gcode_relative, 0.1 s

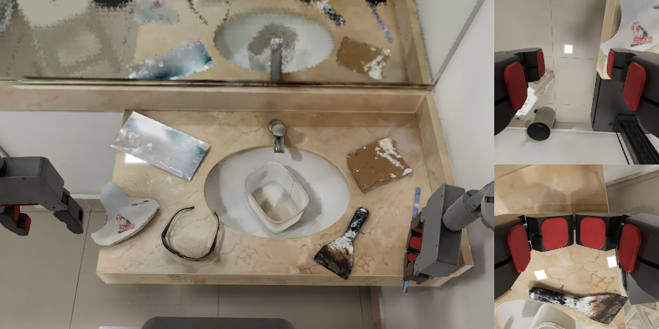R 360 -451 0, 7 -4 -100, -96 27 -7, 0. L 384 436 130, 0 1 -100, 0 -100 -1, 106. Camera -12 -25 1155, 48 0 -88, 1 -100 1

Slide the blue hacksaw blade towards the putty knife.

T1 G91 G1 X0.1 Y-0.2 Z-3.6 A0.0 B0.0 C0.0 S0.1
